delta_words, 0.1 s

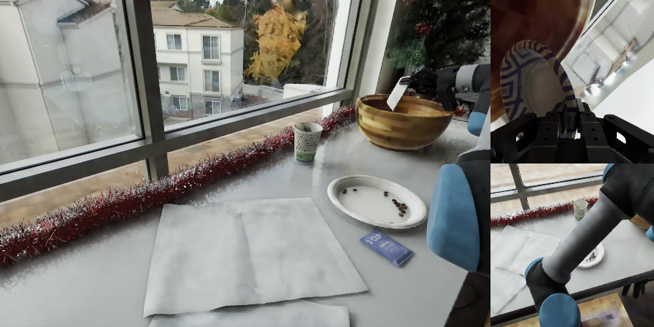R 537 162 940, -51 23 83, -69 -69 -24, 10. Camera 390, 1 45 89, 100 -3 0

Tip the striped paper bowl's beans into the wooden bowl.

R left 36 up 25 near 31 tipaway 1 ccw 6 tipright 12 close 1
